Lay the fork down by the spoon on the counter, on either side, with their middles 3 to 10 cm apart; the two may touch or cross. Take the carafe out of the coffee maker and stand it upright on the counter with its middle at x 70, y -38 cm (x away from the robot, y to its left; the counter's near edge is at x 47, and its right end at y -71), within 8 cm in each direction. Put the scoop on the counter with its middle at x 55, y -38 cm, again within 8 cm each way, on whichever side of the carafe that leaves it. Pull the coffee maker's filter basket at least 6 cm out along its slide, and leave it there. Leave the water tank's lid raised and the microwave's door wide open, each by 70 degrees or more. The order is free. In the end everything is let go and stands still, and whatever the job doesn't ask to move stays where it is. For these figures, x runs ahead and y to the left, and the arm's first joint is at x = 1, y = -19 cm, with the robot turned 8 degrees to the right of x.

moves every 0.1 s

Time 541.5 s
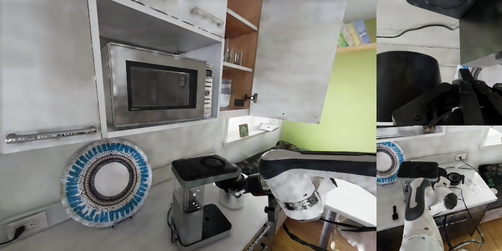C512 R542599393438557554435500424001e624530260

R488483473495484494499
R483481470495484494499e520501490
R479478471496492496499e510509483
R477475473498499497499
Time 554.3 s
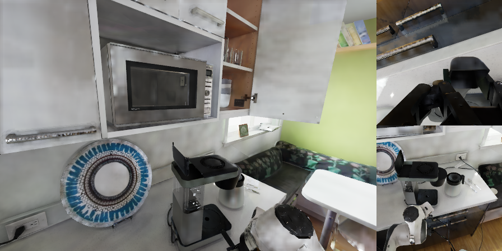C512 R549643362488588545403500475041e619557237

R525499521500507499490
R525499522500508500490
R524499522500507500490
R524500522500507500490
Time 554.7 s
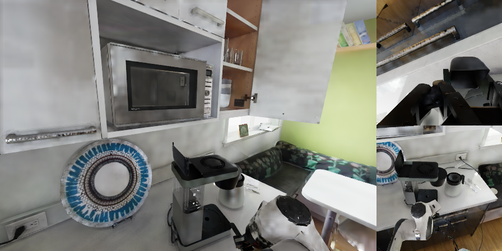C512 R558643370493588547401500484041e615557239

R524500522500507500490
R523500524499507500490
R522500525499507500490
R521501524499507500490
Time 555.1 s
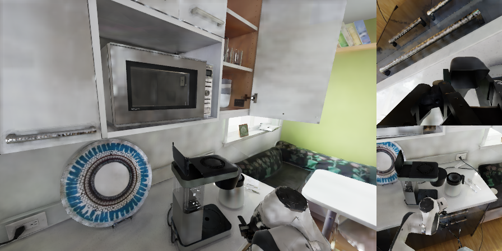C512 R569643381499588547400500497041e608556244

R519502525500507500490
R518503526500507500490
R518503526500507500490
R516503528499507500490
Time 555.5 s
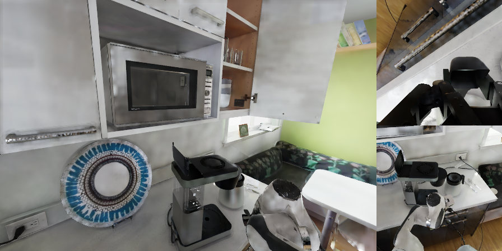C512 R577643392504588547400500508041e598556252

R514504529499507501490
R514505528500507500490
R513506529500507500490
R511506529500507500490
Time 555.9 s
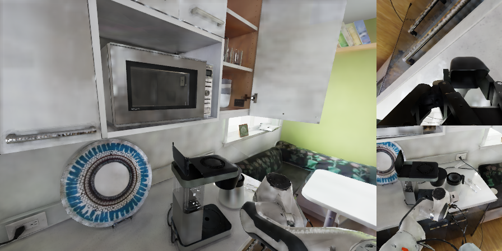C512 R582645403508588547401500517041e590555261

R511507529499507500490
R511509530499507500490
R509512527499507500490
R508512523500506500490
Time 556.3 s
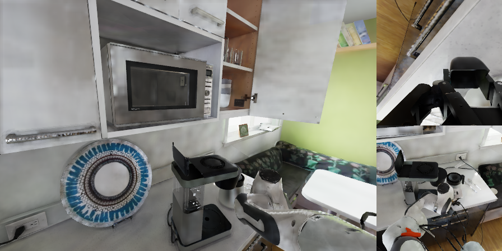C512 R588649416514589544404500529041e581557275

R506511518501505500490
R504511513501504500490
R503511509500503500490
R503509509
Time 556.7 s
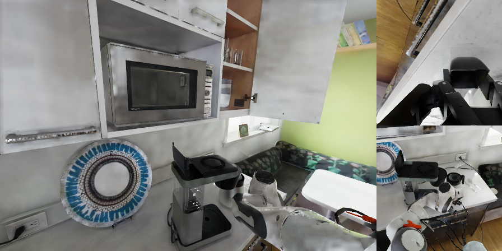C512 R589653421516588544406500533041e577560281

R502504505
R501504503
R499505500
R500507501
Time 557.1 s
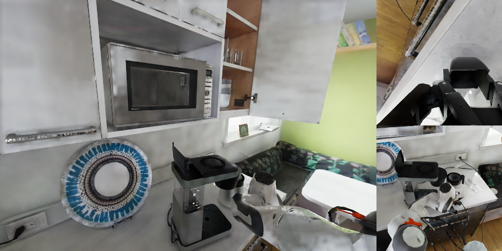C512 R590656422516588544406500534041e576561284

R501507502
R501506503
R500504502
R499502501500501500517
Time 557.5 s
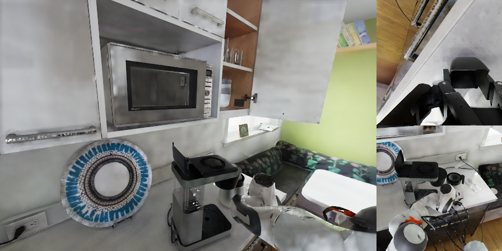C512 R590658423516588544406500534041e575561286

R499500500500501500517
R500500500500500500517
R501500499500500500512
hold
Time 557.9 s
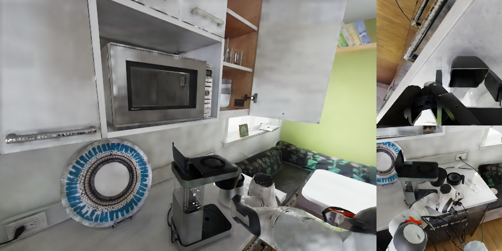C512 R590658423516588544406500534058e575561286

hold
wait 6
R499487500
R499473501501498501500
R498461500503493502500
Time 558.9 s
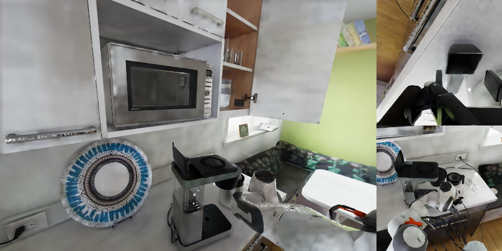C512 R589651424514588546405499532058e577558283

R498458499505488504500
R497455500507485505500
R495453500507484506500
R495452501507484506500
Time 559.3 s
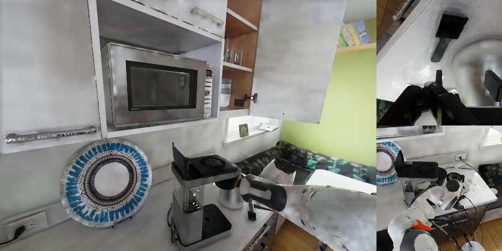C512 R588632424498583556401490511058e588546278

R494452501507483506500
R493452502508483506500
R492452502508484506500
R490453502508484505500
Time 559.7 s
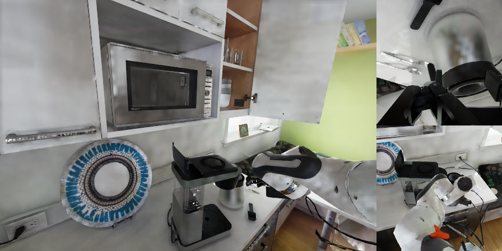C512 R585612425478575562403483486058e600535275

R488453501508483505500
R486452502508483506500
R486452502507483506500
R483453502507483506495
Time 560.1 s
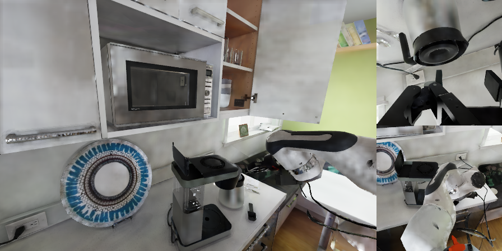C512 R580595426460567562409479464058e607531272

R481454502508483506495
R478455502508483506495
R477455502508483506500
R475455502508483506500
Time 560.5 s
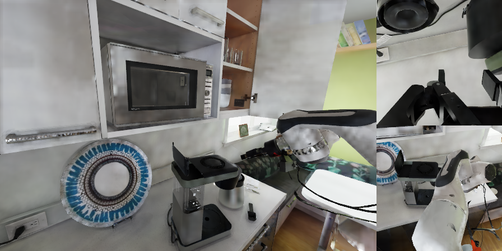C512 R571575427438555555425477438052e615526274

R474456502508483506500e519486513
R473457501508483505500e519486516
R473457501508483505500
R473458501508484505500
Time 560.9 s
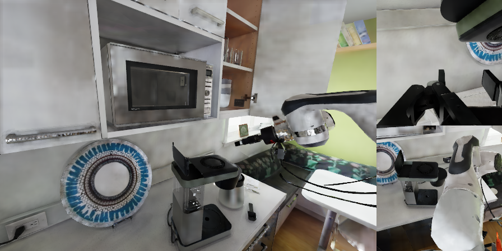C512 R559558427422544544444481419052e621521281

R472458501508484506500
R470458501508483506500
R470459501508483506500
R471459501508483505500
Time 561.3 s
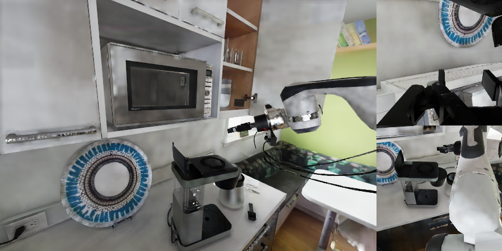C512 R547541427410532528466487407052e626517292

R471459501509484505500
R470459502508484505500
R470460503508483505500
R473464505507485504500
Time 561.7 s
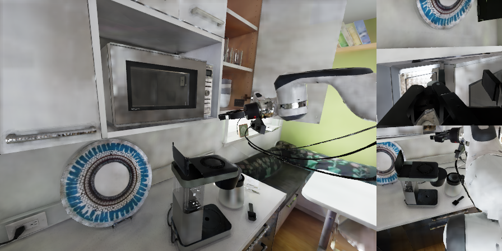C512 R535525428403523509490496401052e632515306

R476468507506488504500
R486482503503494501500
R495493500
R501499498
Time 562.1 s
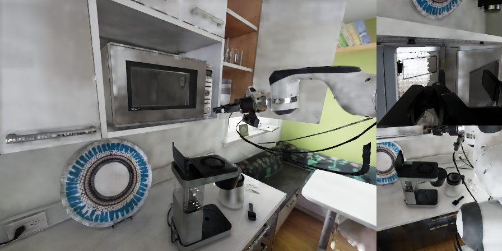C512 R531520430402521502498499400052e636515316

R500498497
R500497498
R500497499
R500498499
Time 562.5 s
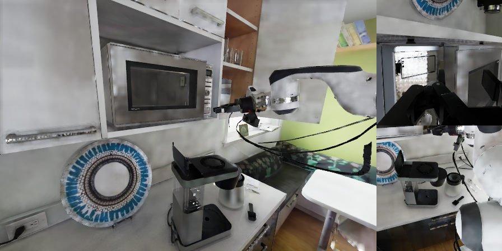C512 R531519429402521502498499400052e635515316

hold
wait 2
R486500500
R473500500
R463501502501501500500
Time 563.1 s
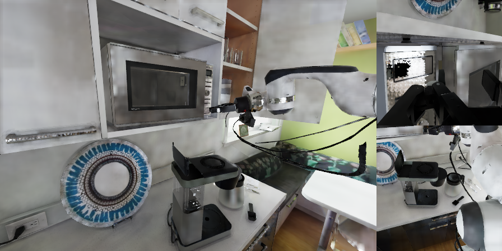C512 R524519429402521502498499400052e635515318

R465501503
R476500500
R485499496
R499499491
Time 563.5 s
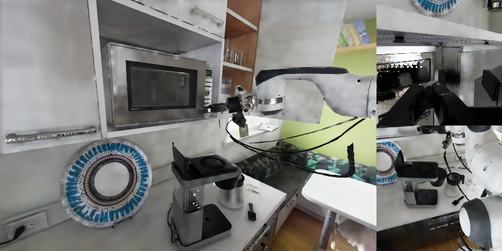C512 R515520428402521503497500400052e635516322

R504500485
R507500481
R507500481
R504500487500499501535
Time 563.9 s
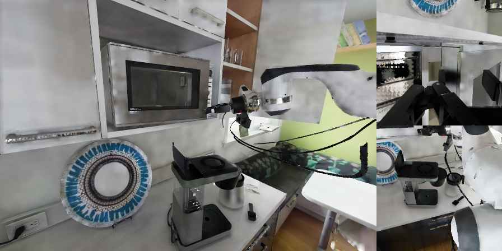C512 R519519423402521504496500400053e633515313

R502500491500499501535
R494501499500499500533
R490502507500500500524
R482501506500500500516
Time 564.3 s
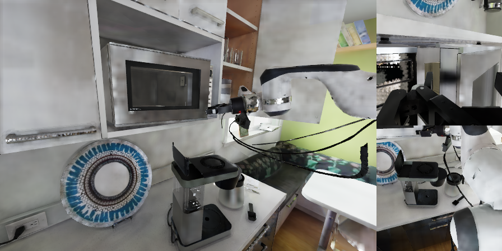C512 R516520422402521503497500400084e633515312

R478500501500500500507
R490499488
R503500480
R515501472
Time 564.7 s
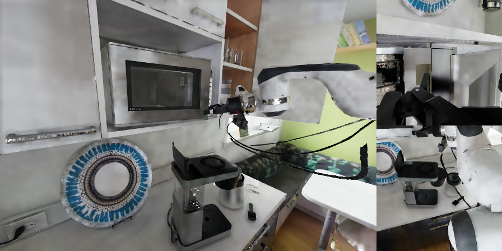C512 R514520417402521503497499400087e631515309

R515501467
R513501465
R512501465
R510501471e503504468
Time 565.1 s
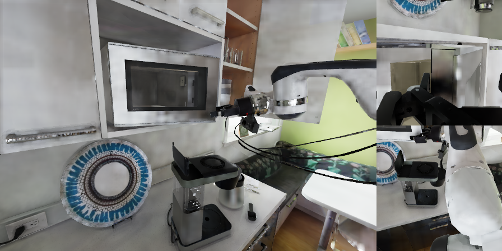C512 R519520404402521503497500400087e628517291

R510501471500499500500e506504471
R510501468500498501500
R510502470500498500500
R508502468500497500500
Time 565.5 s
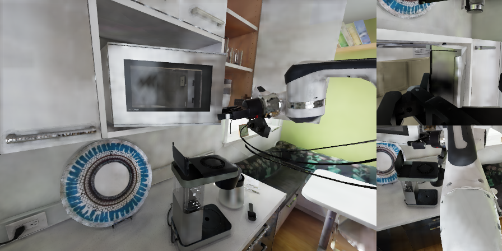C512 R523520393402521502498500400087e629519280

R507502467500496500500
R508502470500496500500
R506502469500496500500
R504501466499496500500
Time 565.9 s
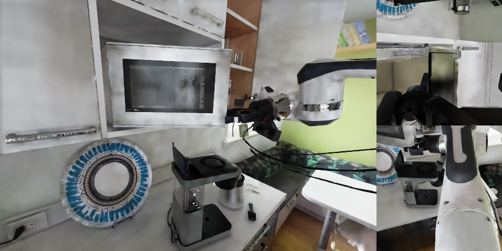C512 R525521378402521495505500400087e631522270

R504501469500496501500
R503502468500497500500
R501502466500495500500
R501502469500496500500
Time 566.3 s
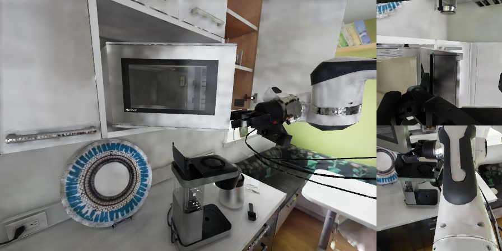C512 R526521365403521489511500401087e634526262

R500501469500496500500
R498502467500496500500
R498501468499496500500
R497502469499496500500e514508486
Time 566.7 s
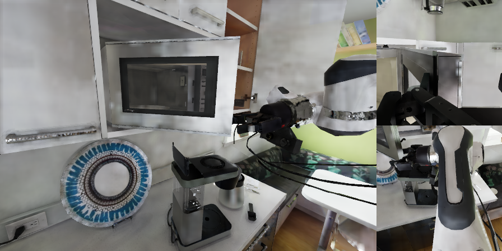C512 R525522352404521484516500401087e637530255

R495502467500495500500e514507488
R494501469500496500500
R493500470500497500500
R491501469500496500500
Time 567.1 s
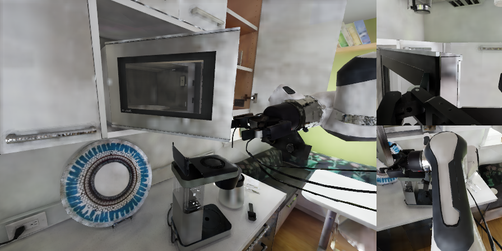C512 R524522340405521479522500402087e641533250

R490501471500496500500
R489501472500496500500
R486500470500496501500
R486501471500496500500
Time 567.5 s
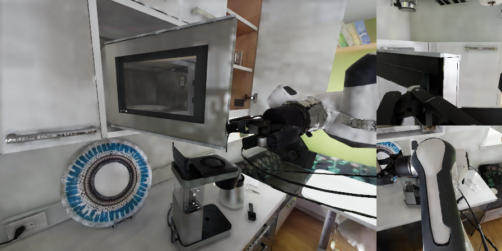C512 R518523326406521471529500404087e644536247

R485500473500497500500
R484499475500497500500
R483500476500496500500
R490500486e504498502
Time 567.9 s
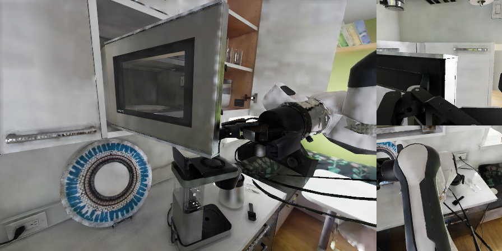C512 R512523316408521467534500406087e645537246

R492498490
R491499490499499500500
R489499487500498500500
R491500492
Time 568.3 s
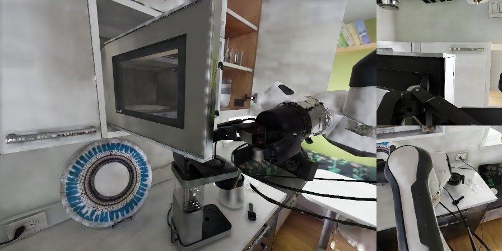C512 R509523311409521465536500407087e645537246

R493499494
R494499495500499500500
R494499494
R494499494
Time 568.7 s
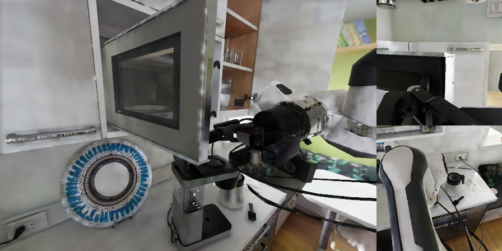C512 R507523309409521464537500407087e645537246

R494500494500499500500
R495500496
R497499499
hold
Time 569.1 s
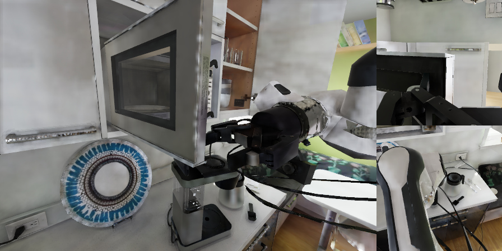C512 R506523308409521463537500407087e645537246

hold
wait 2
R513497505
R525495510
R531494510
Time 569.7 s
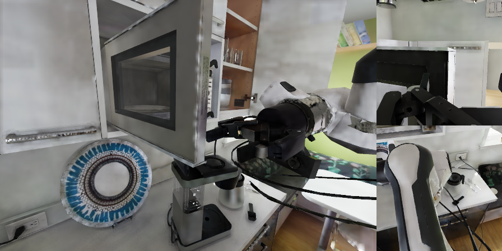C512 R512521311409521464537500407087e646537246

R519497504
R513499503
R514498504
R517497505
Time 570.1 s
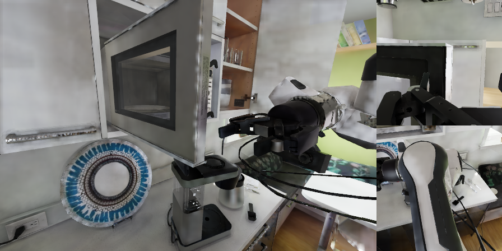C512 R518519313409521464537500407087e649537246

R513498503
R509500501
R509499501
R509499501
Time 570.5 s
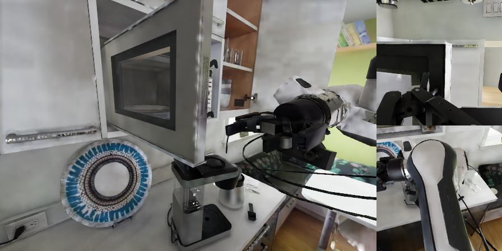C512 R521519314409521464537500407087e650538246

R509499501
R508500501
R507500500
R504500499
